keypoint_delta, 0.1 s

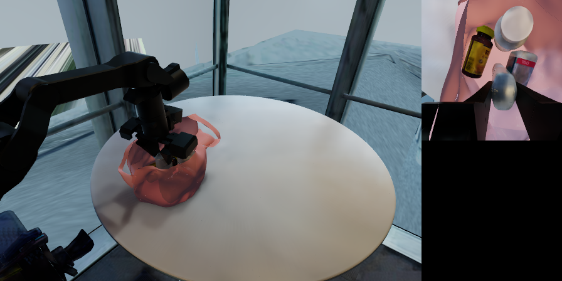R -122 398 528, 5 99 15, 88 2 -47, 24. Camera 506, 0 55 84, 100 0 0

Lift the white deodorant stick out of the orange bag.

R500496498521500490479499513
